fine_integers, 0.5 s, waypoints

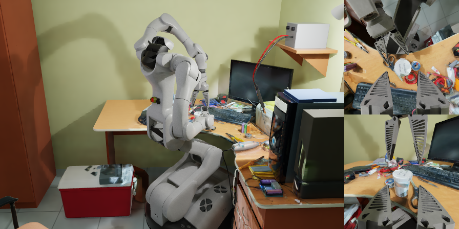R 119 73 70, 56 76 -34, 81 -59 1, 96. L 151 119 156, 2 1 -100, -49 87 0, 101. Base. Camera -1291 -1383 848, 58 74 -34, 78 -62 0
11918,7275,7012,-19733,-10068,-13952,9640,15074,11931,15623,-7898,30235,63,10061,0,0,0

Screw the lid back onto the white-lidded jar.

11244,6328,7465,-19729,-10072,-13962,9774,15058,11950,15610,-7888,30241,67,10151,0,0,0
